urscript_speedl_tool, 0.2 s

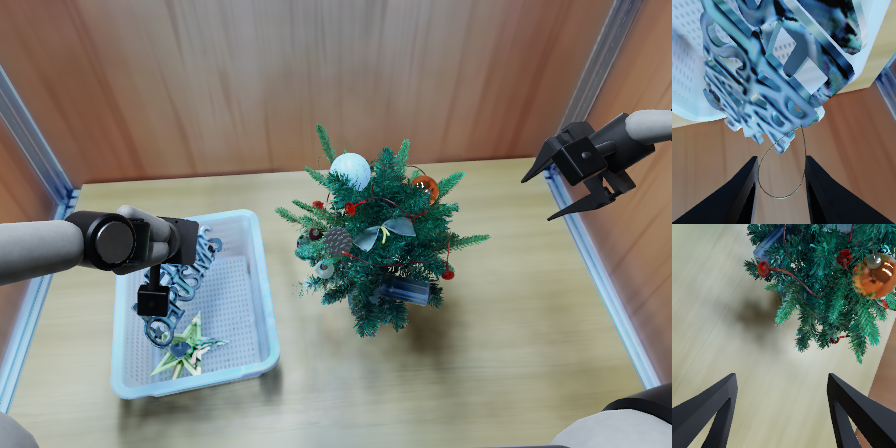R 282 500 458, -54 84 2, -48 -33 81, 57. L -261 659 502, -18 77 62, -98 -19 -4, 29. Camera 882, 1 78 63, 100 -1 0

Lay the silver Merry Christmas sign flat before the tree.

speedl(in_tool([0.000, 0.000, 0.000, 0.00, 0.00, 0.00]), a=5) # right
rq_move(87) # right
speedl(in_tool([0.035, -0.019, -0.198, 0.38, 0.30, 0.48]), a=5) # left
rq_move(202) # left
